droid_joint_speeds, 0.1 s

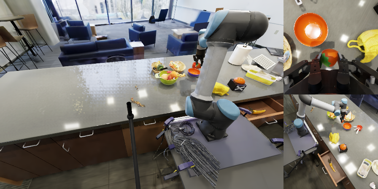R joints -211 -67 93 -116 -101 34, 574 -242 184, -10 -16 -98, -90 -41 16, 35. Camera -269 543 721, 71 -17 -68, -24 -97 0

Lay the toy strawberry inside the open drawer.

[-0.45, -0.05, 0.15, -0.07, 0.08, -0.26, 1.00]
